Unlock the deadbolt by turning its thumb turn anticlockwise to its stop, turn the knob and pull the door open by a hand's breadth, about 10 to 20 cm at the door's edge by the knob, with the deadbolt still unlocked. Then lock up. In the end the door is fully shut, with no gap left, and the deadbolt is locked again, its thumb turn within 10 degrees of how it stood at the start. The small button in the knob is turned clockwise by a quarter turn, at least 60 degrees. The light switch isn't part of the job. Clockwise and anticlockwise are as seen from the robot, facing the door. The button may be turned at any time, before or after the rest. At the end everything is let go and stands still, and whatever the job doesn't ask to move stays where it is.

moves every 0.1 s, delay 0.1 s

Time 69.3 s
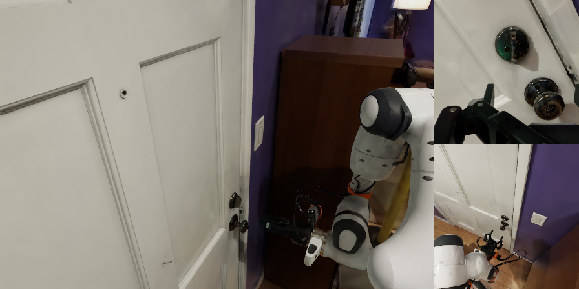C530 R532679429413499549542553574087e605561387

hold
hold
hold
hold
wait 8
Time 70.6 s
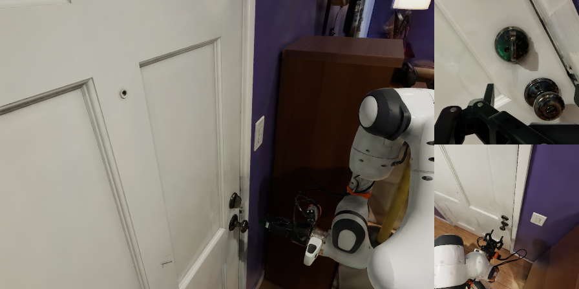C530 R532680429413499549541553574087e605561387

done
